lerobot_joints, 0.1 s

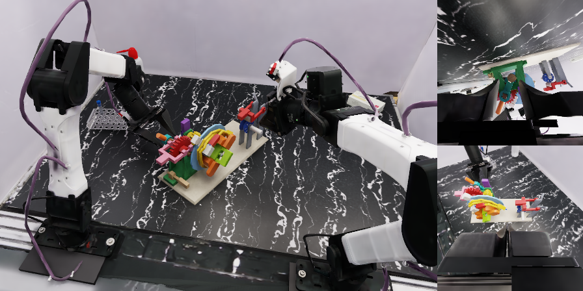R joints 25 65 44 -4 -29 -15, 289 -94 204, 52 76 -38, 83 -55 5, 0. L joints -1 113 77 -60 32 -56, 315 182 73, -8 -53 -84, 83 -50 24, 49. Camera -351 -97 716, 71 13 -69, 18 -98 0
{"right_j1.pos": 24.5, "right_j2.pos": 64.6, "right_j3.pos": 43.5, "right_j4.pos": -4.4, "right_j5.pos": -28.7, "right_j6.pos": -14.8, "right_grip.pos": 0, "left_j1.pos": -1.1, "left_j2.pos": 112.8, "left_j3.pos": 77.2, "left_j4.pos": -59.9, "left_j5.pos": 32.1, "left_j6.pos": -56.0, "left_grip.pos": 54}

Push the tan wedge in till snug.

{"right_j1.pos": 25.4, "right_j2.pos": 64.0, "right_j3.pos": 53.1, "right_j4.pos": -16.0, "right_j5.pos": -24.6, "right_j6.pos": -14.5, "right_grip.pos": 0, "left_j1.pos": 1.1, "left_j2.pos": 110.4, "left_j3.pos": 80.4, "left_j4.pos": -68.0, "left_j5.pos": 32.1, "left_j6.pos": -52.9, "left_grip.pos": 55}
